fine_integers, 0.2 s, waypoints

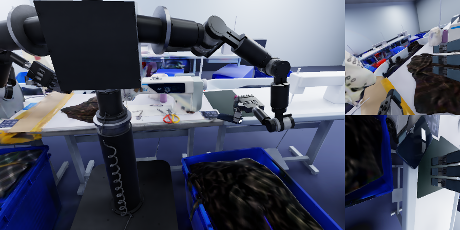R 164 -715 21, 6 0 -100, -76 65 -4, 106, tips -112 -45 142, -153 -164 132, -128 -186 131, -101 -203 124. L 422 439 198, 93 -1 -36, 0 -100 3, 114, tips -112 41 144, -161 174 130, -135 196 130, -109 215 121. Camera -812 -185 621, 87 -10 -49, -11 -99 0
16374,-71486,2136,-12973,28072,-398,10580,-11175,-4514,14230,-15291,-16379,13175,-12807,-18555,13131,-10129,-20345,12427,42192,43947,19784,25724,286,17575,11400,-11153,4139,14403,-16072,17403,12972,-13549,19615,12963,-10911,21537,12148

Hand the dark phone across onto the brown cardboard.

16375,-71488,1845,-13044,28058,-364,10507,-11190,-4511,14230,-15285,-16373,13177,-12876,-18635,13091,-10121,-20335,12431,42190,43948,19782,25716,286,17583,11400,-11153,4147,14400,-16041,17369,12989,-13533,19597,12973,-10875,21491,12171
